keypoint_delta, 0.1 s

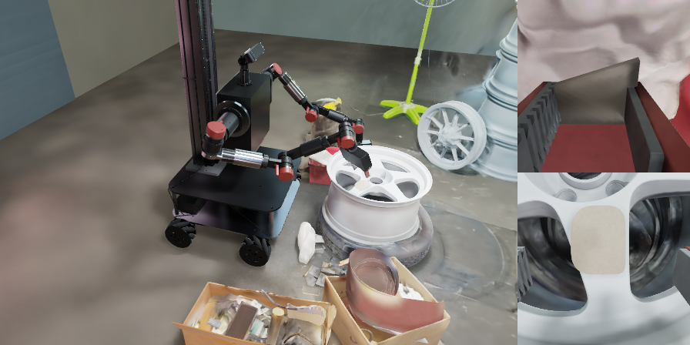R 466 996 1468, 41 88 24, 53 -1 -85, 70. L 622 1325 2025, 13 99 -1, 99 -13 -5, 31. Base. Camera 1467, 0 56 83, 100 0 0

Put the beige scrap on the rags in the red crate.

R500500500500500500500500500 L499504502491501501513498499 B500500501
